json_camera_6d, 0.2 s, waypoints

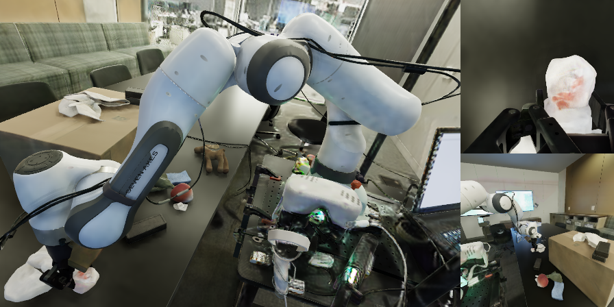R -377 303 572, -14 84 52, -22 48 -85, 50. Camera 664, 16 -83 -53
{"arm": {"position": [-0.377, 0.303, 0.572], "rotation": [0.964, 0.235, -0.122, -0.224, 0.484, -0.846], "gripper": 0.050}}

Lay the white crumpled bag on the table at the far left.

{"arm": {"position": [-0.391, 0.316, 0.579], "rotation": [0.963, 0.249, -0.106, -0.220, 0.494, -0.841], "gripper": 0.011}}
